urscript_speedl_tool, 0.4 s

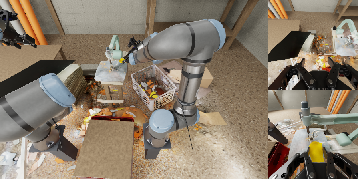R -78 649 847, -73 67 13, 17 0 98, 52. L -606 426 671, 3 89 46, 100 -5 2, 88. Camera 738, 0 77 64, 100 0 0

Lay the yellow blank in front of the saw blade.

speedl(in_tool([-0.004, -0.045, -0.014, -0.26, 0.00, 0.22]), a=5) # right
rq_move(219) # right
speedl(in_tool([0.000, 0.000, 0.000, 0.00, 0.00, 0.00]), a=5) # left
rq_move(0) # left
